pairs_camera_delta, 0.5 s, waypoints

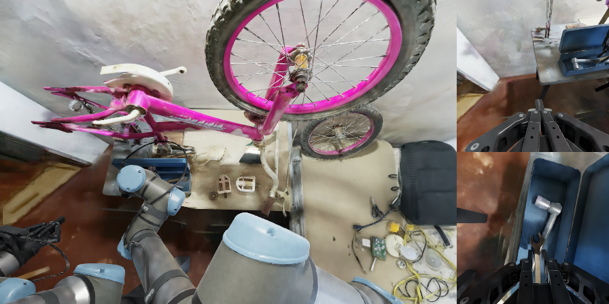R -298 134 887, -10 19 98, -20 -97 17, 19. L -606 248 755, 13 -36 93, 98 16 -7, 0. Camera 923, -2 -28 -96

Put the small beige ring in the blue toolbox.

R: position x=-1 y=-13 z=-46 grip=+1 | L: position x=+0 y=+0 z=+0 rotation rx=-0.1 ry=-0.1 rz=-0.1 grip=+1
